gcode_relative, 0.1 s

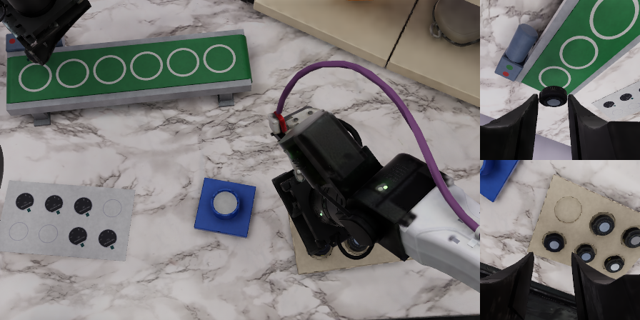R 231 -91 78, 30 19 -93, 52 -85 -1, 44. L 461 297 112, 11 -6 -99, -72 -69 -4, 30. Camera 23 18 853, 35 0 -94, 3 -100 1

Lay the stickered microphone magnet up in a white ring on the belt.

T1 G91 G1 X-0.3 Y-0.5 Z-1.3 A-0.3 B0.0 C0.0 S43.8
T2 G91 G1 X1.4 Y1.7 Z-2.1 A0.3 B0.0 C0.1 S0.0
